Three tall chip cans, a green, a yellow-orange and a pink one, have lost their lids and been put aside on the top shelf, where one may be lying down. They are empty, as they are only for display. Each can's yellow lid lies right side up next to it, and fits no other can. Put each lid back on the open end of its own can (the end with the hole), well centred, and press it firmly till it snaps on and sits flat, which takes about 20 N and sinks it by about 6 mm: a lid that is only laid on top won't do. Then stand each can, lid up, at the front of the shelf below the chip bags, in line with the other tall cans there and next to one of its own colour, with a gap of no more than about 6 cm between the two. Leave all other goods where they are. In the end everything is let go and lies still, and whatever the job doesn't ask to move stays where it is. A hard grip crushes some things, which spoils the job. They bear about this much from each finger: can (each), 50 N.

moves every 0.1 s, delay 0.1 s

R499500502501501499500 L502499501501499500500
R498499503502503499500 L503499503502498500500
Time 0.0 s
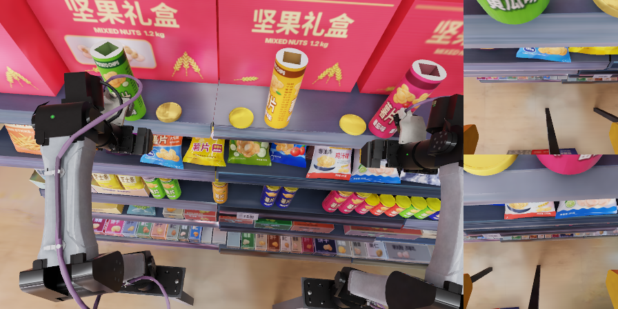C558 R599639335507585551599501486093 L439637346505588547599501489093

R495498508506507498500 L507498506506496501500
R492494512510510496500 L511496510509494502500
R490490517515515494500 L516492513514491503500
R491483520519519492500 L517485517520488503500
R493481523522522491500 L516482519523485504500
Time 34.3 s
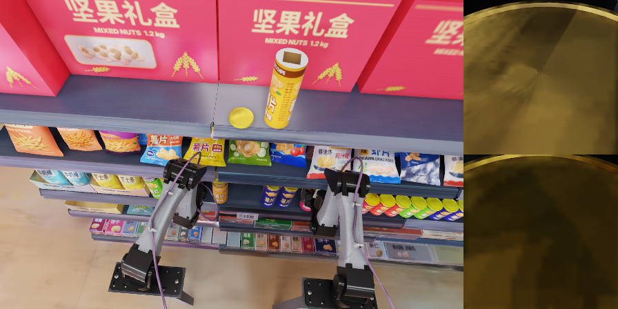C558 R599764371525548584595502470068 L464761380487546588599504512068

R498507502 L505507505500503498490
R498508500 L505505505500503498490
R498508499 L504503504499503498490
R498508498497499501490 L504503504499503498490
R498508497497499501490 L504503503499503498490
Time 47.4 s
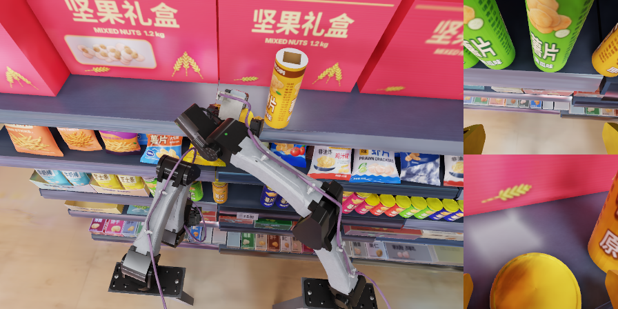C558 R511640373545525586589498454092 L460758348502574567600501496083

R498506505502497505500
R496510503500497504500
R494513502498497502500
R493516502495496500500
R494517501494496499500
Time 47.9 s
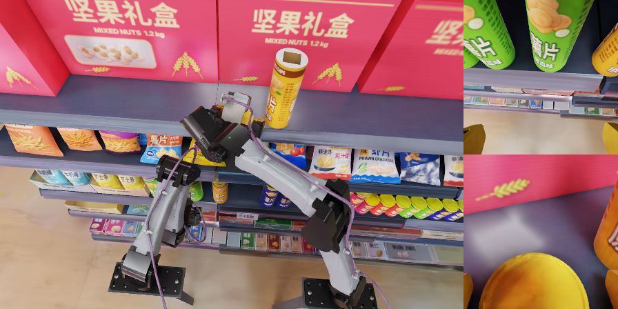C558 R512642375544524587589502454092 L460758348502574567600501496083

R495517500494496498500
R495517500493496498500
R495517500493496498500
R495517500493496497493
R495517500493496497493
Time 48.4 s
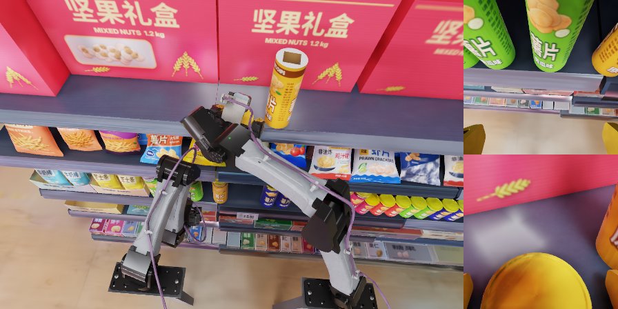C558 R511642375544524587589504454090 L460758348502574567600501496083

R495517500493496497487
R496516499494497497487
R497515499494498496487
R499514498495498495487
R500513498495499495487
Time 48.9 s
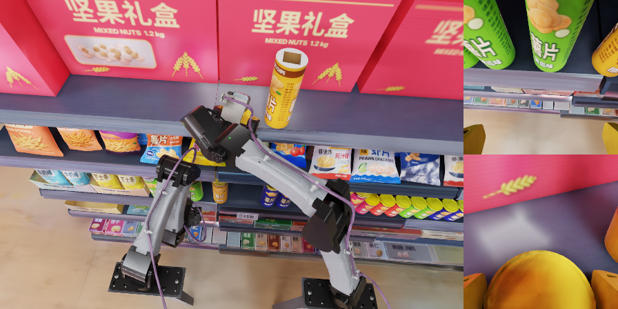C558 R510643376541525588590506456071 L460758348502574567600501496083

R500513498495499495488
R500513498495499495493
R500513498495499495493
R500509497496499495493
R500505496496499496490
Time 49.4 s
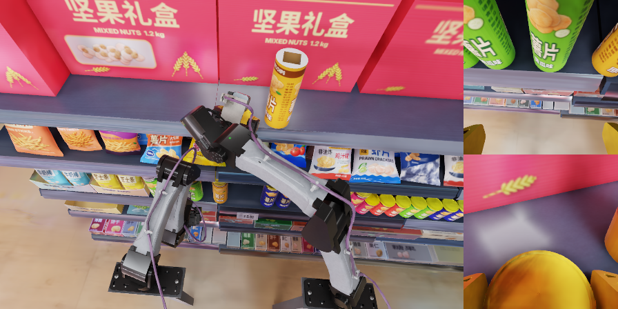C558 R510643376541525588590506456071 L460758348502574567600501496083

R500494493497500496490
R500484489498500497490
R500471480501500498490
R500458473505501502490
R501446459509500505490
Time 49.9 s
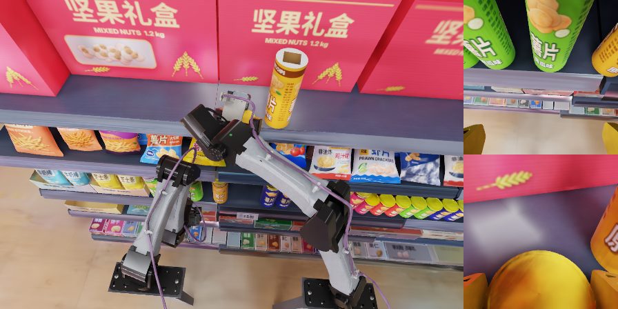C558 R512641371542530586591492459071 L460758348502574567600501496083

R504436450512501508490
R514429450514501508490
R519431466515503510490
R527426471517503510490
R525435481517504511490
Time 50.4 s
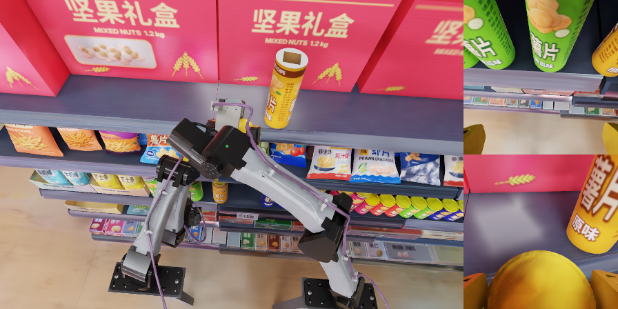C558 R508632356537531588593488465071 L460758348502574567600501496083

R531421485519502512490
R525428489519502513490
R530416490519499513490
R522429493519501513490
R525422497519499512490
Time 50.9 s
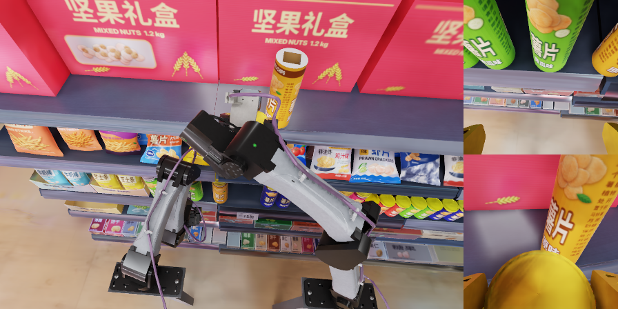C558 R516619351534528590594488469071 L460758348502574567600501496083

R530413500519497512490
R526423501518499513490
R530419500518499515490
R529419498518498515490
R522431498516499516490
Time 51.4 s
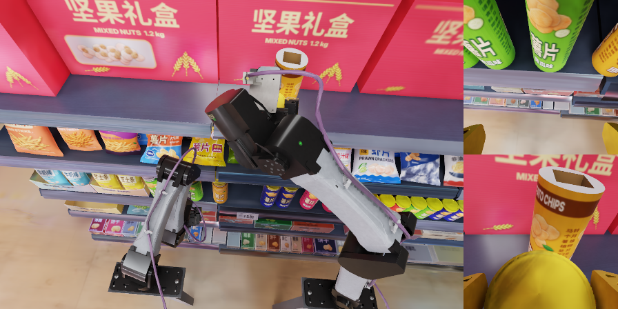C558 R523602352527522594596485476071 L460758348502574567600501496083

R522434496516500518490
R522437493516500519490
R519445493515501519490
R518450493514502519490
R517452493515503520490
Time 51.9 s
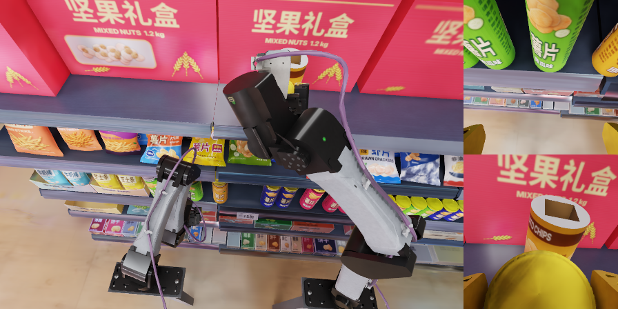C558 R526596352523520595597484480071 L460758348502574567600501496083

R517454493514504520490
R515458494514504519490
R515458494514504519490
R514464495512504517490
R512470496511504515490
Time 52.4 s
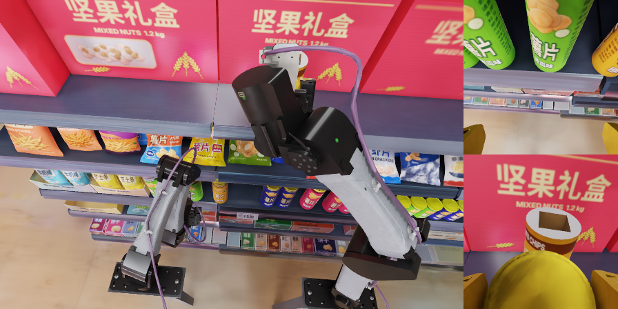C558 R527590351522517596598491480071 L460758348502574567600501496083

R508477498509504512490
R503486500506503508490
R498495502503502505490
R495501503
R494503504
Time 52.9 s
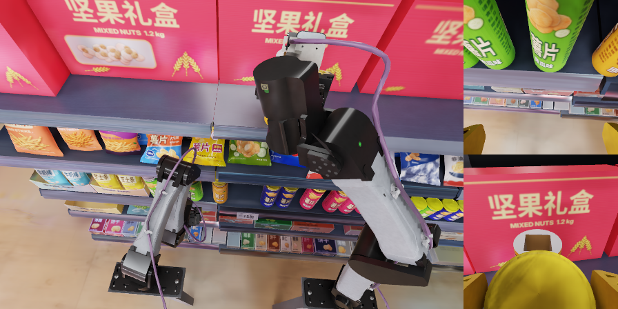C558 R531583350524511596597503476071 L460758348502574567600501496083

R493506504
R493506504
R494506503
R496505502
R498503500
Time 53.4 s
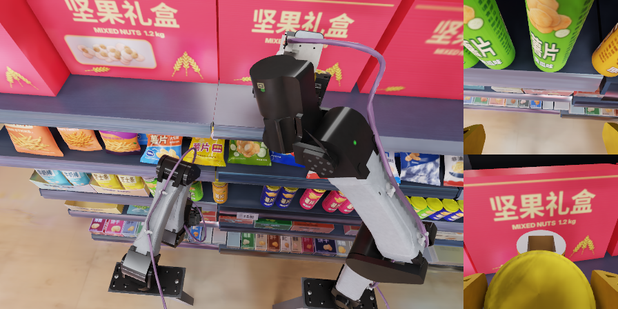C558 R530583351524511596597504475071 L460758348502574567600501496083

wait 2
R501500502
R501499504
R503496510501499499490
R504494515
R504493522502498497490
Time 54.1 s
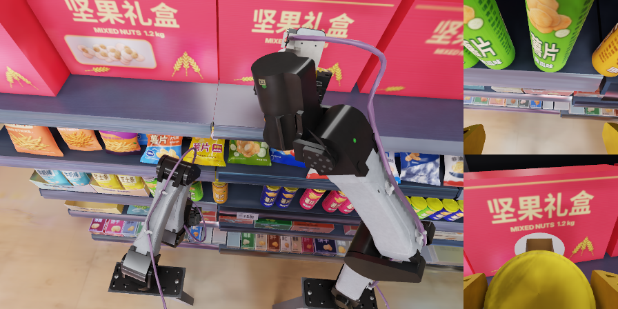C558 R531583352526510596596505474071 L460758348502574567600501496083

R503491526502497498490
R500493530503496498490
R497496533502495498490
R494499533502495498490
R493501532501494498490
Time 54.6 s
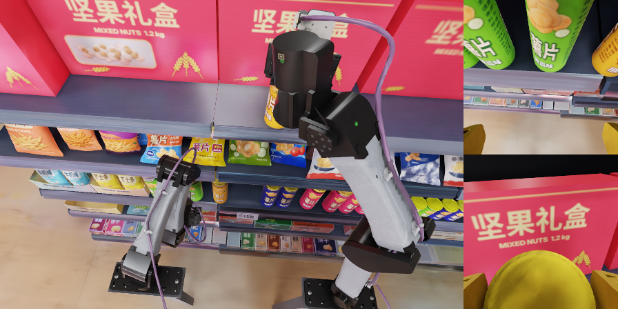C558 R537580362528508596596504471071 L460758348502574567600501496083

R492503527501494499490
R494503522500494500490
R495504515499495501490
R494509512498495501490
R493514509496496501490
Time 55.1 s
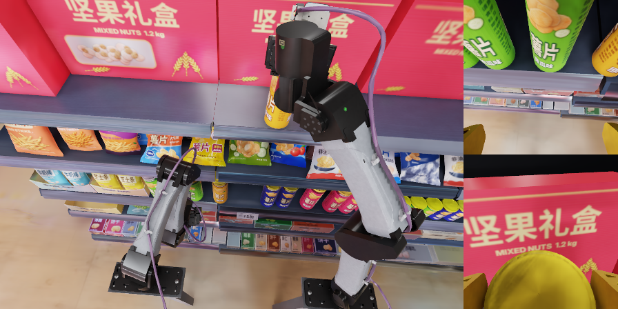C558 R537583372527509596596503473071 L460758348502574567600501496083

R493518506494496501490
R494520504493496501490
R494523504492496499490
R495519503493497499490
R495520503492497498490
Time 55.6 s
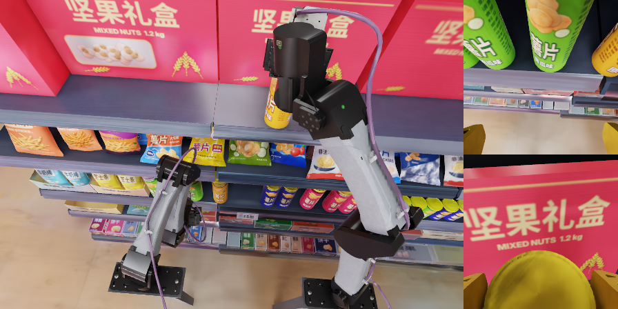C558 R537586373525513596596505474071 L460758348502574567600501496083

R495520503492497498490
R494519503493497498490
R495518502493497498490
R496517502493497498490
R496517502493498497490
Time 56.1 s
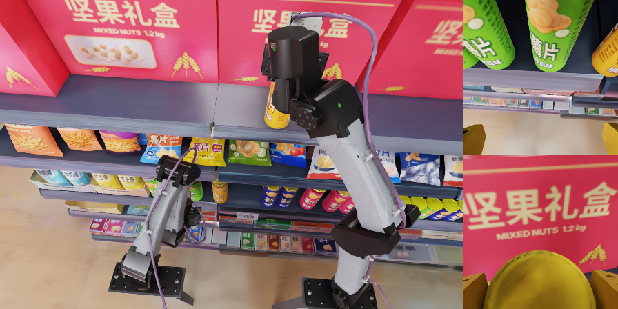C558 R536591373525518595597503474071 L460758348502574567600501496083

R496516502494498497490
R496516502494498497490
R496516501494498496490
R496516501494497496490
R497516501494497496490
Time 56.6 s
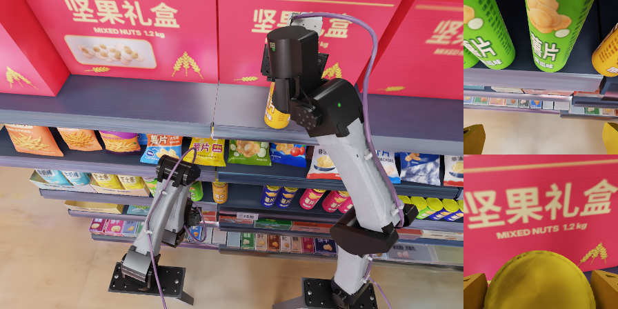C558 R536591373525518595597504474071 L460758348502574567600501496083

R496516501494497496490
R497515500494497496490
R498513499494498496490
R498513500494498496490
R498513500494498496490
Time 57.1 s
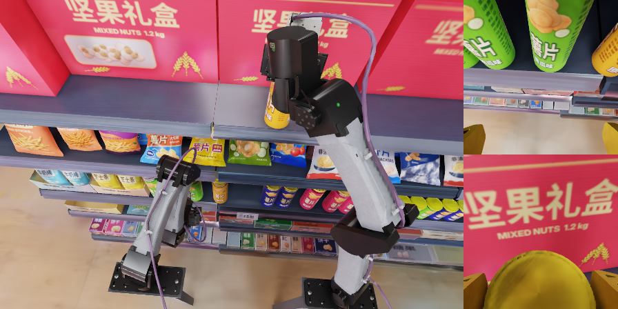C558 R536591374524518595597505475071 L460758348502574567600501496083

R498512500495499496490
R498512501495499496490
R498512501496500496490
R498512501496500496490
R498512501496500496490
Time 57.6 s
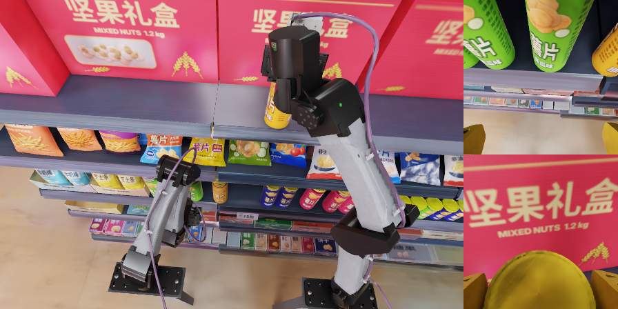C558 R536591373523519595597504476071 L460758348502574567600501496083

R498512502496500496490
R498512502496500496490
R498512502496500496490
R495527503490499492490
R492542505485498488490
R491544505484497488490
R490553506482497485490
R488563507478497483490
R488566507477497482490
R488569506476496481490
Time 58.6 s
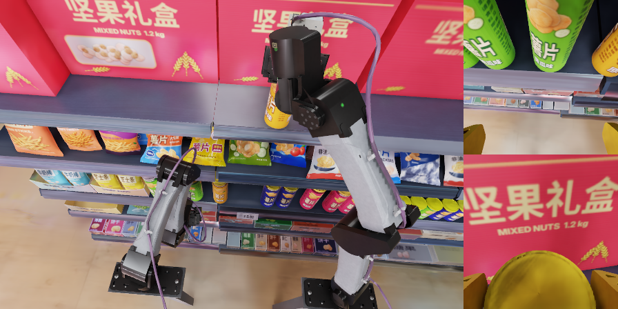C558 R536591373523520595597504476071 L460758348502574567600501496083

R488571507475496481490
R491567505476496480490
R493549504483498484490
R495532503489499489490
R498516502495500493490
R501499500500501498490
hold
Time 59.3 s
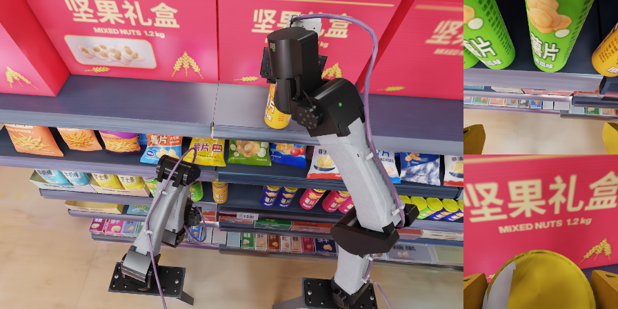C558 R536592373522521595597505476071 L460758348502574567600501496083

R500503501499501497490
R500503502499501497490
R499503502499501497490
R499503502499501497490
R499503502500501497490
R500503502500501497490
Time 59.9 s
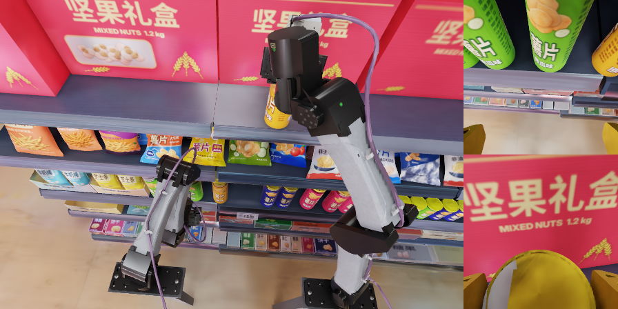C558 R536592373522521595597504477071 L460758348502574567600501496083

R500503501500501497490
R500503501499501497490
R500503501499501497490
R500503501499501497490
R500503501
R501503501
R501503501499501498515
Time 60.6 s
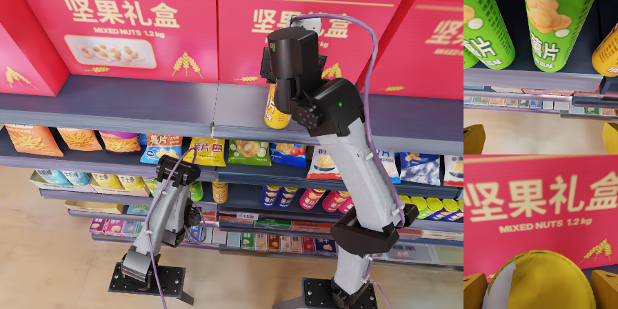C558 R536592373522521595597504477071 L460758348502574567600501496083

R501502501499501498515
R501501501500501499511
R501484500507501506500
R505469496511502510500
R506465495512502511500
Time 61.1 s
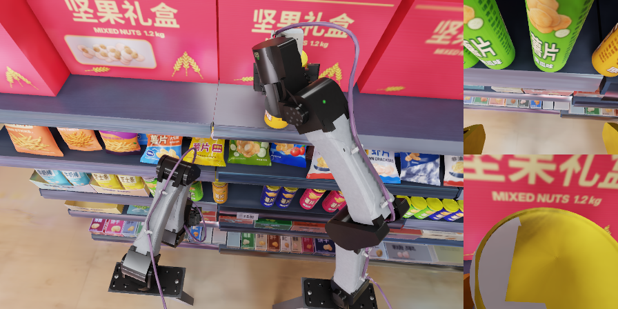C558 R534603375525530592597489478084 L460758348502574567600501496083

R506467495512501512500
R504476497510501511500
R501490498506501509500
R498502501503501509500
R496515504500501509500
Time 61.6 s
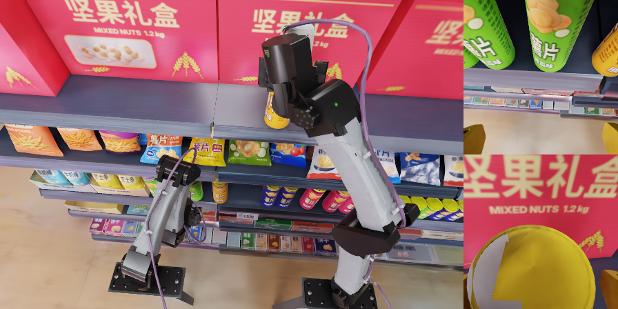C558 R537598372524527593597494476084 L460758348502574567600501496083

R495522504499501509500
R495520503500500510500
R496515503501500511500
R495506503504499512500
R495501504505499511500
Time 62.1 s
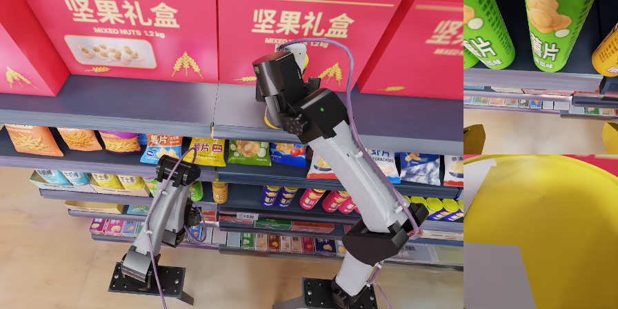C558 R537611372527534590596492475084 L460758348502574567600501496083

R496498504505499511500
R495495505505499510500
R496493505505499509500
R496492504505499509500
R496492504505499508500
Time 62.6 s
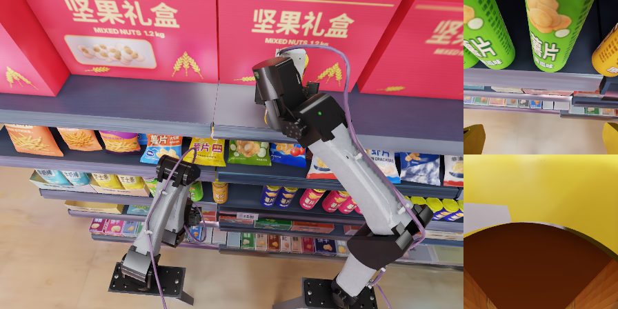C558 R537613372526534590596494474084 L460758348502574567600501496083

R496492503504499508500
R496492503504499508493
R497493503504499507493
R498495502503499505487
R499497501502499503487
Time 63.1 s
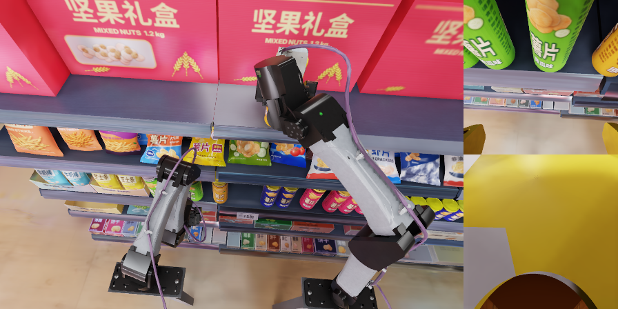C558 R536611373524532592597501475074 L460758348502574567600501496083

R498499501501499501487
R499501501500500500490
R499501501500500500493
R499501501500500500493
R499498500
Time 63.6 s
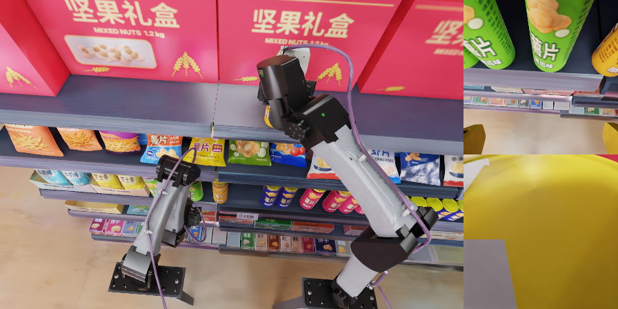C558 R536610373523532592597502475068 L460758348502574567600501496083

R499494500
R498489491498499500490
R497484483497498500490
R495488470494497499490
R492498461490495497490
R490508461488495496490
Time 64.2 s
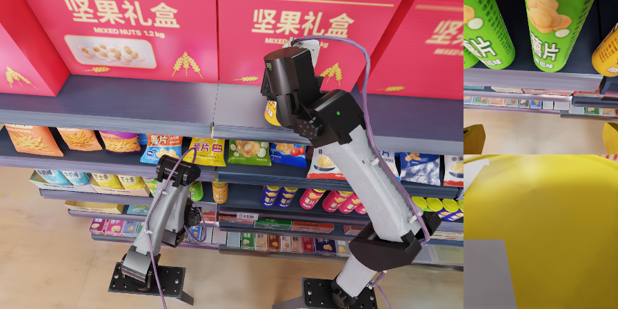C558 R536603368519532593597507477068 L460758348502574567600501496083

R492517460487495495490
R494525459487495495490
R495528460487495495490
R499531462489495496490
R504531467491496498490
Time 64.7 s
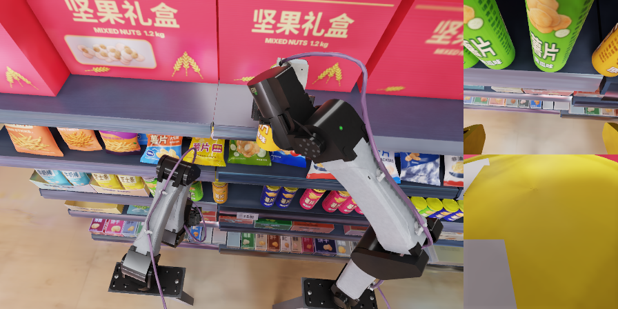C558 R529609354511545589599503486068 L460758348502574567600501496083

R506531473493498499490
R501531482496498501490
R496532489498498502490
R494536493499497502490
R494523496501498503490
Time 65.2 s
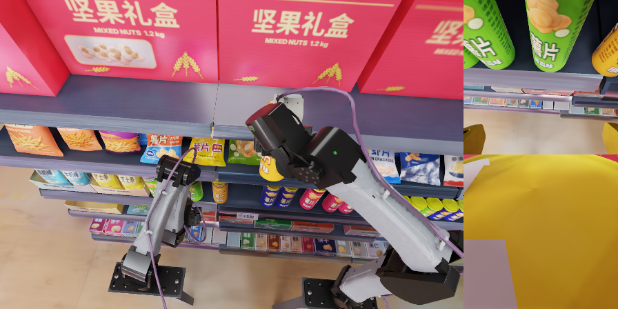C558 R531627345510555583599498490068 L460758348502574567600501496083

R493521497502498504490
R493521498503498504490
R494529497502497504490
R494522497502497503490
R493522499503497503490
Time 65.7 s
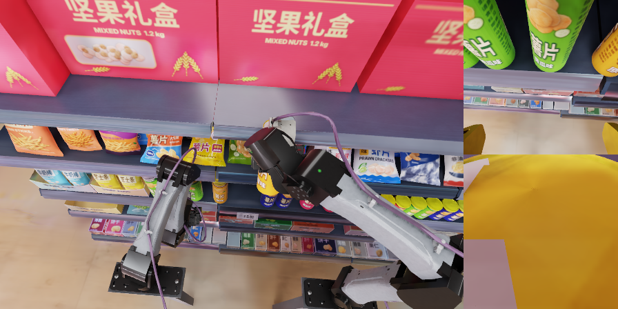C558 R531643343507559581600498493068 L460758348502574567600501496083

R492523501504497503490
R493529500504497502490
R493521500503497502490
R492521502504496502490
R492521502505496502490
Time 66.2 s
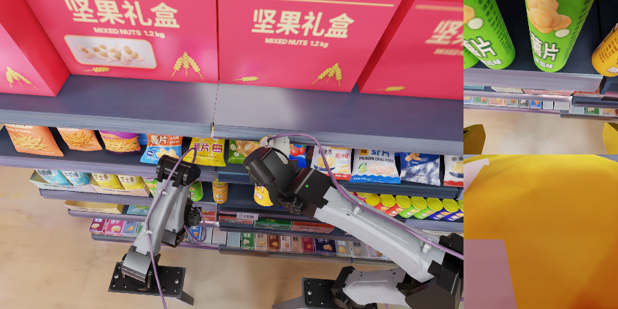C558 R530659342504560580600500495068 L460758348502574567600501496083

R493529502505495501490
R494521502504496501490
R492521503505496501490
R491521505506497502490
R492530505505497501490
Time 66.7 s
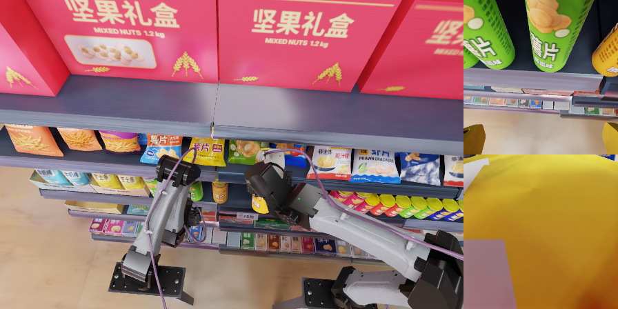C558 R529672341501560580600501499068 L460758348502574567600501496083

R493524504504497500490
R491526505504497500490
R490531506504497500490
R491540505503497499490
R492533504502498498490
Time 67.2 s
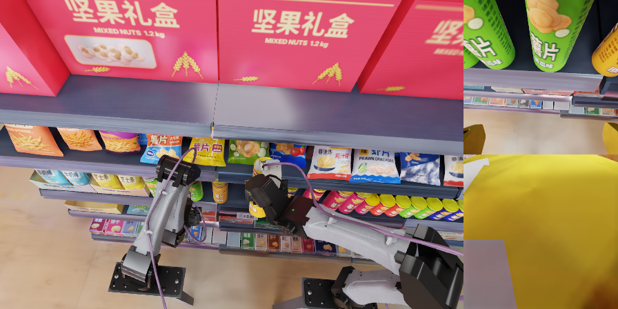C558 R529685341498558581600503501068 L460758348502574567600501496083

R491531504503498499490
R490530506504498500490
R492538505504498500490
R494533504503498499490
R493532504505498500490
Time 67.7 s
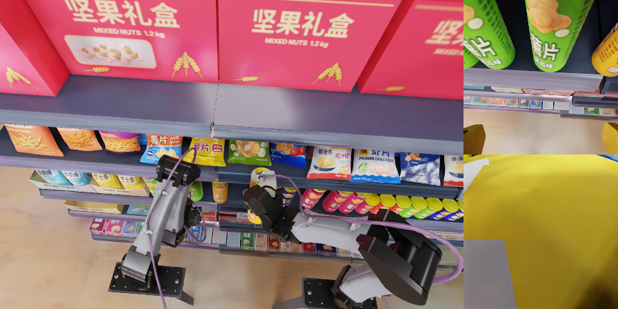C558 R528701341497559580600502502068 L460758348502574567600501496083

R491531505507498501490
R491537505508498501490
R493530504507498499490
R492527505510499500490
R490526507513499502490
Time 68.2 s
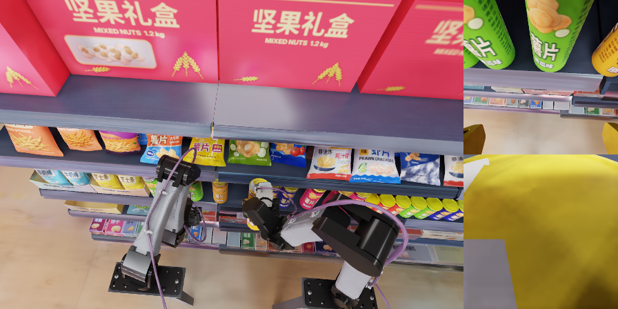C558 R528718341496558581600502504068 L460758348502574567600501496083

R491534506515500502490
R496527504513501500490
R496523506515502501490
R494520509517502503490
R494528509517502502490
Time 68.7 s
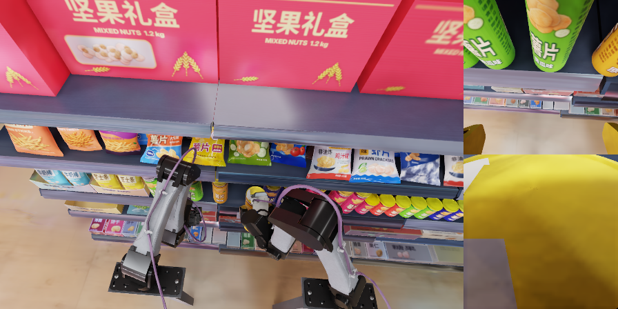C558 R526733341493551586600502507068 L460758348502574567600501496083

R495520508514502501490
R493516512514502503490
R491517515514502504490
R493524515512502502490
R499529516509502499490
